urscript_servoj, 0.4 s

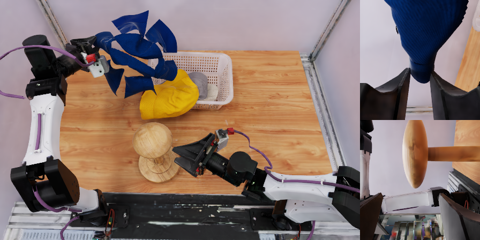R joints 65 67 18 48 7 90, 144 36 214, 53 85 0, 0 0 -100, 78. L joints 13 81 78 -11 52 79, 442 297 372, 77 -62 -14, -33 -21 -92, 27. Camera -170 13 951, 51 3 -86, 2 -100 -2
servoj([1.1395, 1.1668, 0.3219, 0.8445, 0.1246, 1.5622]) # right
rq_move(23) # right
servoj([0.2323, 1.4161, 1.3694, -0.1852, 0.9013, 1.3804]) # left
rq_move(175) # left

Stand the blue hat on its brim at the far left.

servoj([1.1423, 1.1673, 0.3223, 0.8299, 0.1290, 1.5585]) # right
rq_move(22) # right
servoj([0.2447, 1.4069, 1.3231, -0.1892, 0.8223, 1.2850]) # left
rq_move(255) # left
